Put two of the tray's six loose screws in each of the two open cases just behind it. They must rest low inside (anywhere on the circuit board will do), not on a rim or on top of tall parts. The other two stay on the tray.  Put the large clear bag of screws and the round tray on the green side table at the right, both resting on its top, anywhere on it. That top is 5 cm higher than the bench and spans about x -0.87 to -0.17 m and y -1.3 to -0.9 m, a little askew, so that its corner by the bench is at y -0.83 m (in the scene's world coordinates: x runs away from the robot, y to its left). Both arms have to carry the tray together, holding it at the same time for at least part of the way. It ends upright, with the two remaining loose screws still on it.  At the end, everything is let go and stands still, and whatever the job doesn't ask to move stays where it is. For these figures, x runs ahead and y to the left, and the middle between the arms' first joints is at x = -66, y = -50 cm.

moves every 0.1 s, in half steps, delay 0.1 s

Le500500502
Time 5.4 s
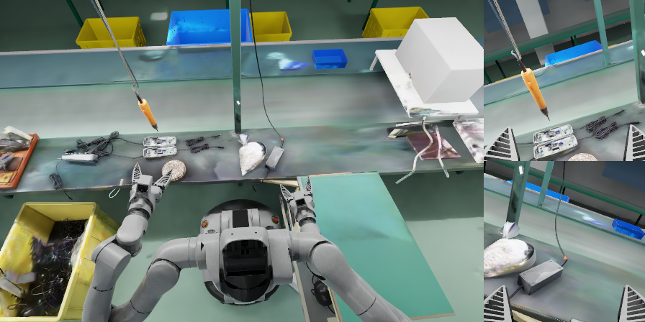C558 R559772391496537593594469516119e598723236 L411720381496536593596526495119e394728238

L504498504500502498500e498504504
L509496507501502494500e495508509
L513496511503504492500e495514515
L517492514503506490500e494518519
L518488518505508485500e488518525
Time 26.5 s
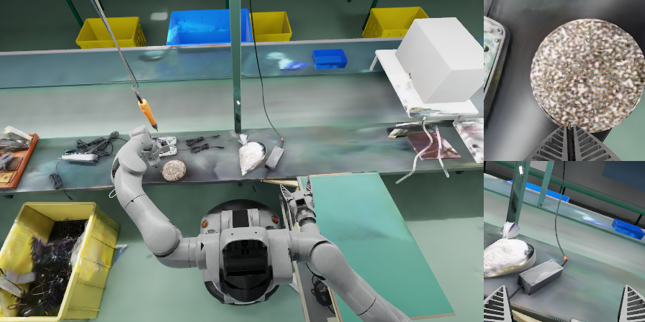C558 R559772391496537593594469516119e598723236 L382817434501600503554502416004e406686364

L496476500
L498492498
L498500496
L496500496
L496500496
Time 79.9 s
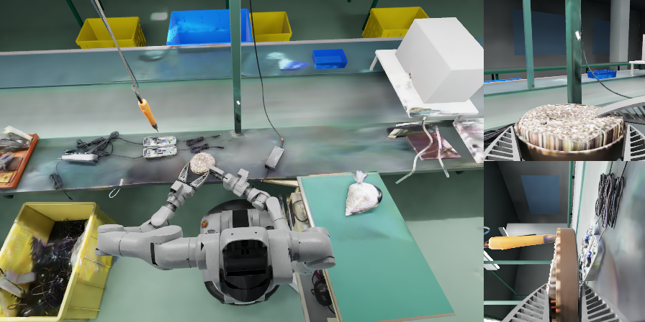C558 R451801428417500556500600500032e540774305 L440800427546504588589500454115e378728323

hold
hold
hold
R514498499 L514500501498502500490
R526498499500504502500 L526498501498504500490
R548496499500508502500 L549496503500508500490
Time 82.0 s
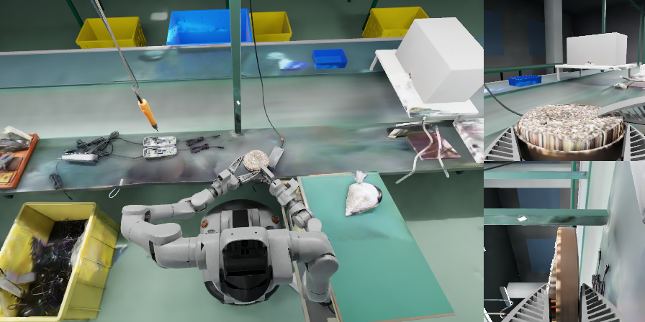C558 R526794424445500583501600500032e557773276 L515793427577505563564500423114e396734344

R598494472500516502500 L603494480500516500490
R597494468500514502500 L602494478500516500490
R597496462500514500500 L602496472500516500490
R594496459500516500500 L599496466500514500490
R590498455500516500500 L595498461500514500490
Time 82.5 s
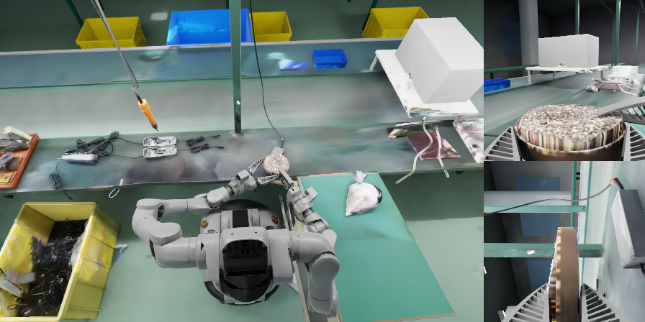C558 R551793416456500590500600500032e561769266 L541792420585505552552499415114e407738351

R590500451500514500500 L594500459500514502490
R589502445500514500500 L594502453500514502490
R587504443500514500500 L592504451500514500490
R585506440498514502500 L589506447500512500490
R584508438498512502500 L589506445500512502490
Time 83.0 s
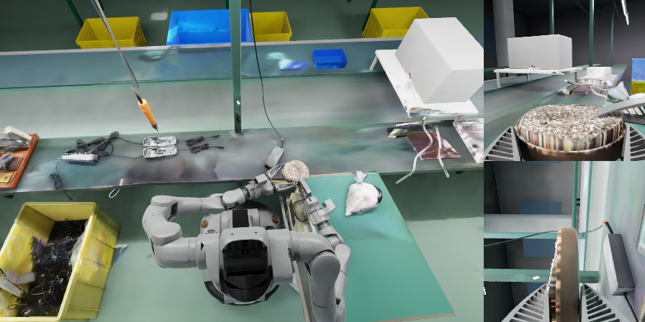C558 R573792403468500595500600501032e563764256 L564791408591504542542500409114e420741355

R582508436498510500500 L587506443500512502490e559508512
R582508436500510500500 L587506441500510500490
R578506436500510500500 L583504442500510500490
R574508437498510500500 L579506442500508500490
R563508446498508500500 L565506449500506502490
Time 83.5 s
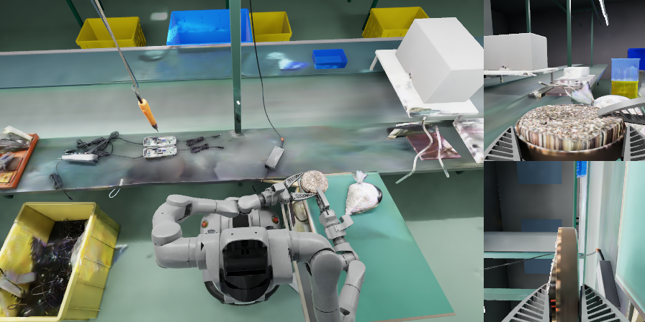C558 R594793387477499597501600501032e567759249 L585792393594504532532500405114e433744356

R552506453498506502500 L554506459500506502490
R535504468 L537504472
R522504478500502500500 L526504481
R511504489 L511504493
R502504496 L504504498
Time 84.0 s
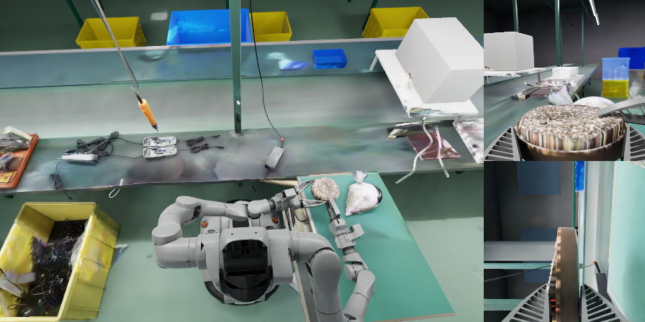C558 R603793380481499598500600501031e569756246 L594792386595505529530500404114e440746355

L500504502
L500504502
L498504502
L498504502
L498504502
L498504502
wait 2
L498504502
L498504502
hold
R498502498500500500530
R498502498500500500530
R500504500498500500517
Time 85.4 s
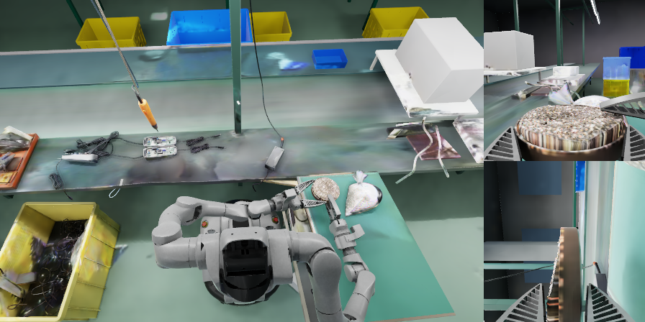C558 R602793379481499598500600501059e569756246 L594793387595505530530500405114e440746355

hold
hold
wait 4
R504500480
R508500459
R517496422 L500512500
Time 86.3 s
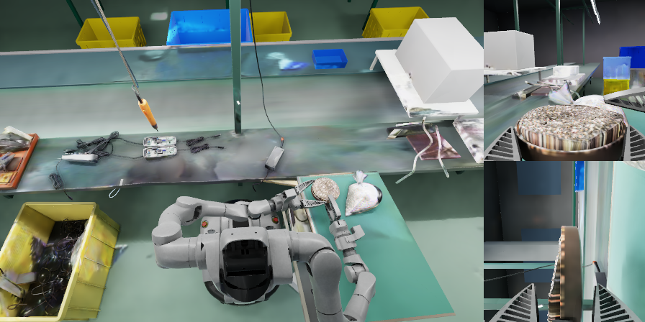C558 R603793376480499598500600501061e569753243 L594793387595505530530500405114e441747354

R522490395 L500524500
R524474391 L502542496
R522460397 L503554494
R513464426 L504558496
R507476451 L504552496
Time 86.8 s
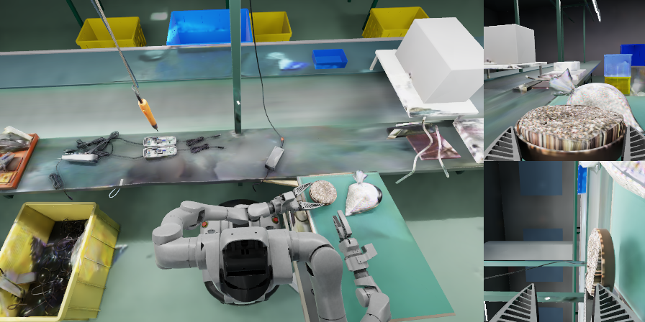C558 R608785353481500598500600500061e569744234 L593806387595506530530501405114e446750351

R504486476 L506534495
R503496492 L506518497
L504506498
L502504500
hold
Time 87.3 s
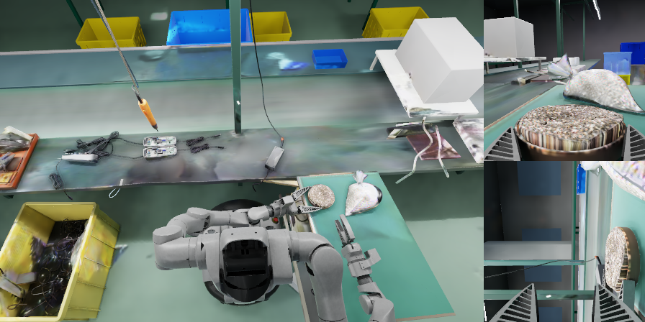C558 R608784350481500598500600500061e569740232 L594813386595506530530501405114e451754346

L504494500
L502494502
L502494502
L502494500
L502494500
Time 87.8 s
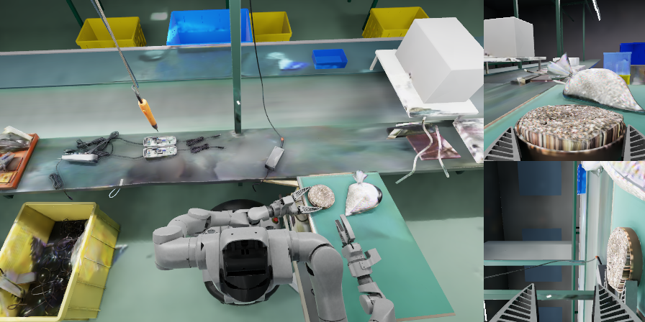C558 R608784350481500598500600500061e569740232 L594813386595506530530501405114e452754346

L502494500
L502496500
L500498500
hold
hold
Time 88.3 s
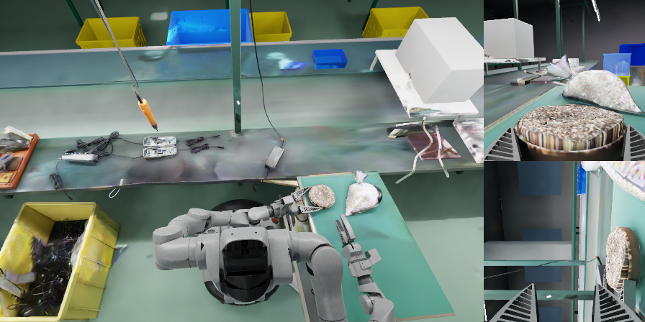C558 R608784350481500598500600500061e569740232 L594812386595505530530500405114e452754346

L500500502498502500514
L500500502498502500507
L498500504500500500506
L496504504
L498508502
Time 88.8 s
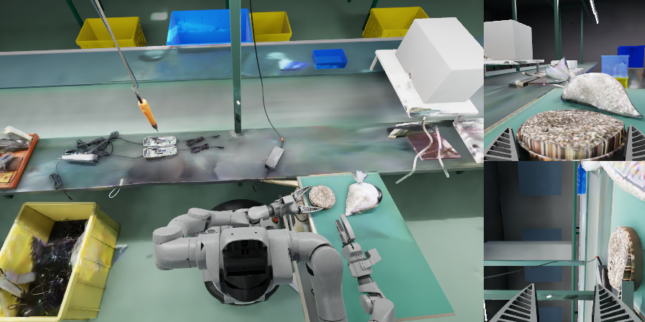C558 R608784350481500598500600500061e569740232 L594811386596504529529500404118e451754346

L498506500
L498504500
L500504500
hold
L481502494
L465498489
L461490490497500512500
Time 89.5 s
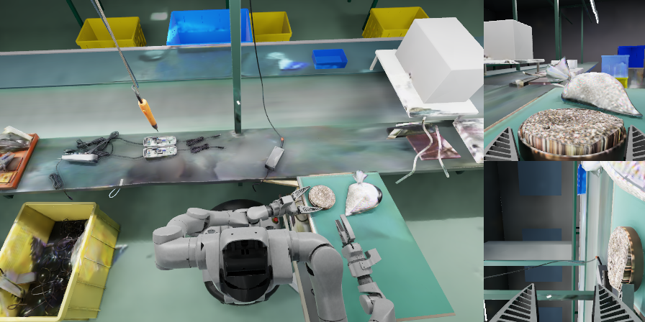C558 R608784350481500598500600500061e569740232 L591811385595505529529499404119e447751349

L465484489494500521500
L474466499491500535500
L484460502489500547500
L490444499489504553500
L490440501487504557500
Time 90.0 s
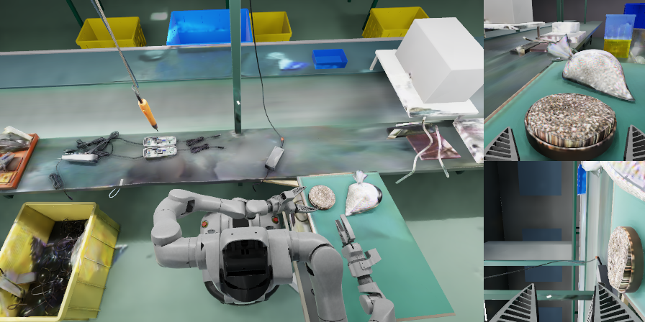C558 R608784350481500598500600500061e569740232 L585805384588540527531497405119e436733362

L494442497489504553500
L497448492492506547500
L500464496495506535500
L500474504500504522500
L500488504501500510500
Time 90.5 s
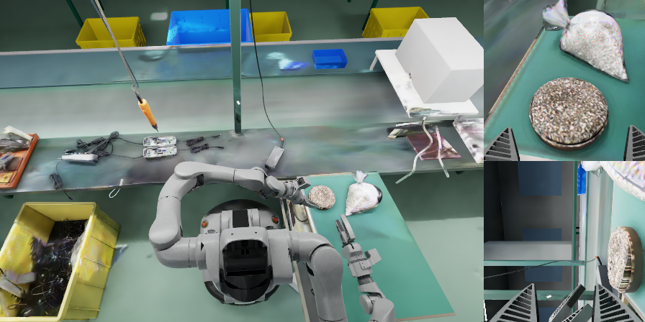C558 R608784350481500598500600500061e569740232 L584796383568571520529499404119e445709372

L502492504
hold
hold
hold
hold
